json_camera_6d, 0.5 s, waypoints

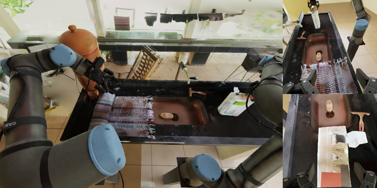R 780 17 874, -48 56 67, 8 -74 67, 88. L -142 -38 677, 75 50 43, -15 77 -62, 88. Camera 894, 2 -63 -78
{"right": {"position": [0.780, 0.017, 0.874], "rotation": [-0.873, -0.376, -0.309, 0.081, -0.738, 0.670], "gripper": 0.088}, "left": {"position": [-0.142, -0.038, 0.677], "rotation": [0.647, -0.401, -0.649, -0.153, 0.766, -0.625], "gripper": 0.088}}

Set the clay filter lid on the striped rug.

{"right": {"position": [0.787, -0.001, 0.852], "rotation": [-0.873, -0.378, -0.309, 0.081, -0.736, 0.672], "gripper": 0.088}, "left": {"position": [-0.142, -0.038, 0.677], "rotation": [0.646, -0.405, -0.647, -0.144, 0.768, -0.624], "gripper": 0.088}}
